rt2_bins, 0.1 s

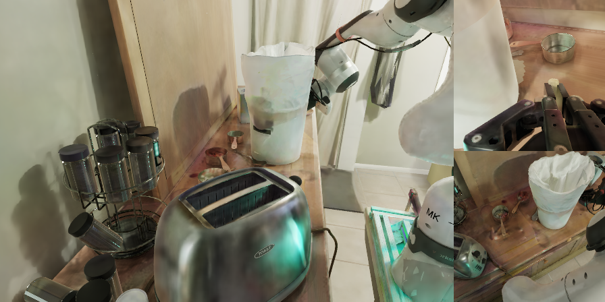R 413 -470 66, 70 57 -44, 55 -81 -19, 8. Camera 272 532 426, 28 -86 -43, -95 -30 -2

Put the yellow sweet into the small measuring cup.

0 137 130 128 133 128 128 255
